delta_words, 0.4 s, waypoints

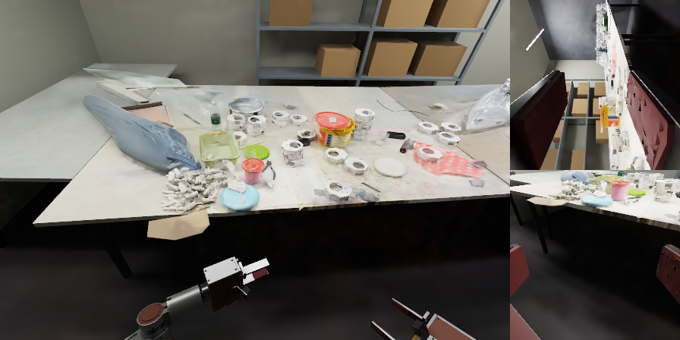R 345 680 257, -58 25 78, 80 -1 60, 84. L 28 637 362, 91 1 42, -1 100 -1, 36. Base. Camera 838, 1 62 78, 100 -1 0

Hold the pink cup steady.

R down 1 near 1 L right 0 close 2 B505500503
